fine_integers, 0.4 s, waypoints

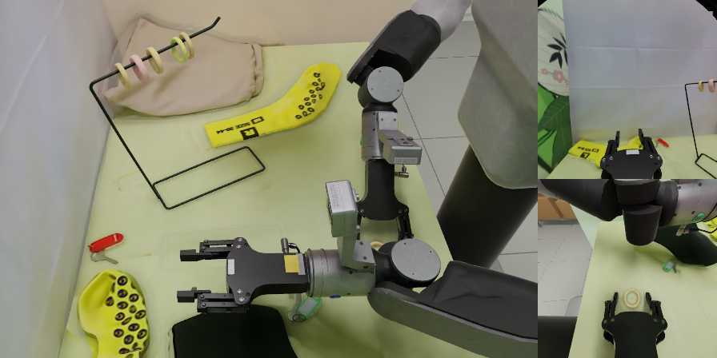R 199 77 18, 9 79 -61, 99 -10 0, 63. L 474 190 162, 100 0 9, 0 -100 0, 44. Camera 394 460 635, -3 -66 -75, -100 7 -1
19869,7655,1761,-17757,-16011,-8747,6301,47420,19021,16212,21219,-16,23137,4411

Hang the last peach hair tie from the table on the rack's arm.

19887,7656,1671,-17781,-15990,-8770,3056,47418,19030,16200,21190,-3,23126,4464
